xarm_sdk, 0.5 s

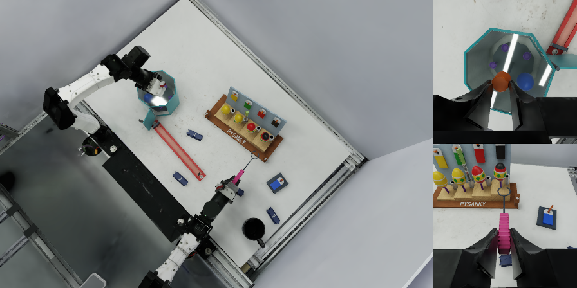R 277 -263 156, 98 13 -15, 13 -99 -1, 17. L 310 248 173, 32 -45 -83, -94 -28 -21, 29. Camera 116 -321 1487, 15 16 -98, 72 -70 0
right.set_servo_cartesian([277.0, -262.9, 156.0, -176.9, -81.5, 4.6])
right.set_gripper_position(160)
left.set_servo_cartesian([309.6, 248.3, 173.3, -165.7, -30.5, -80.8])
left.set_gripper_position(277)

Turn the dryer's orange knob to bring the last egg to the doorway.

right.set_servo_cartesian([241.0, -299.2, 206.8, -169.8, -69.1, -12.9])
right.set_gripper_position(0)
left.set_servo_cartesian([298.6, 225.7, 151.1, -171.8, -30.2, -77.7])
left.set_gripper_position(0)
